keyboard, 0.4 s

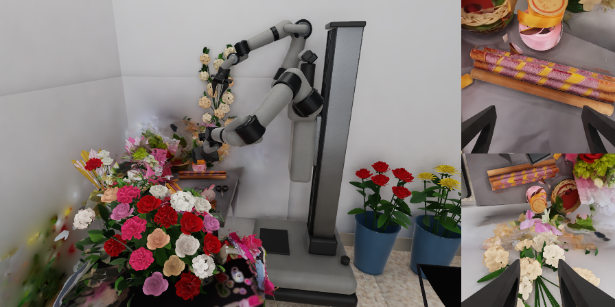R -66 204 1405, -29 96 4, -95 -29 13, 34. L -134 515 1298, -20 75 63, 96 2 28, 77. Camera 631, 0 34 94, 100 0 0

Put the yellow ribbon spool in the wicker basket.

L> a3 f4 w20 i3 j1
